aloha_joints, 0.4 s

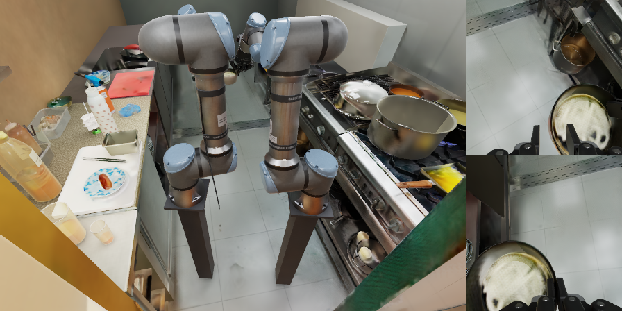R joints 102 -77 97 -135 -79 8, 616 75 263, 37 28 -88, 17 -96 -24, 6. L joints -73 -93 -101 -60 66 27, 612 182 295, 36 -32 -88, -28 -93 23, 29. Camera -593 0 800, 72 7 -69, 7 -100 -2
[-1.275, -1.625, -1.768, -1.046, 1.147, 0.473, 0.34, 1.781, -1.341, 1.685, -2.363, -1.371, 0.131, 0.07]

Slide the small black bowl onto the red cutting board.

[-1.284, -1.639, -1.802, -0.980, 1.143, 0.471, 0.34, 1.781, -1.341, 1.685, -2.363, -1.371, 0.131, 0.00]
